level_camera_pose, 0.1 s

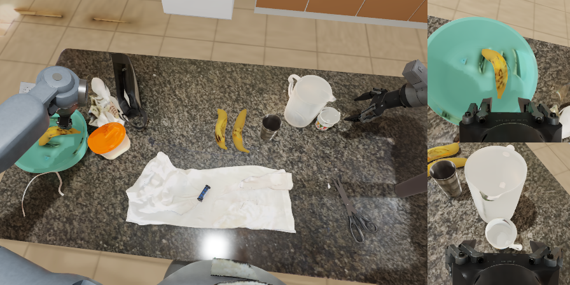R 463 735 454, -41 87 28, 55 0 83, 90. L -493 750 423, -43 88 19, 1 -21 98, 46. Camera 886, 0 91 41, 100 0 0
R616684364459587528555500583090 L377688356457588519501479598046

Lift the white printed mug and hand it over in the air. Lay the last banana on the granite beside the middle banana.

R616684363459587528556500583090 L364693356455589512485480597047
